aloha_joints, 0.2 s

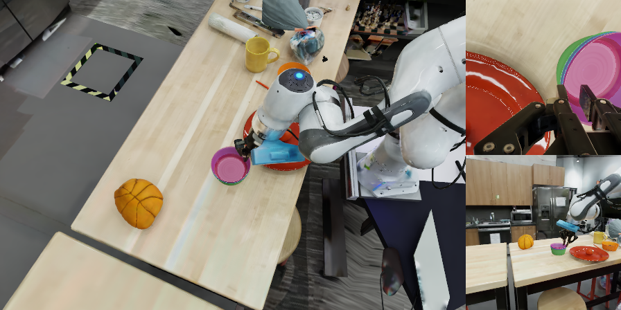R joints -10 -19 20 -150 13 146 75, 467 81 80, 24 7 -97, 93 25 25, 21. Camera 481 494 904, 4 -45 -89, -100 -7 -1
[-0.166, -0.336, 0.343, -2.614, 0.233, 2.554, 1.301, 0.24]

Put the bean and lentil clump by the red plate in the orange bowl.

[-0.168, -0.438, 0.235, -2.619, 0.289, 2.408, 1.181, 0.54]
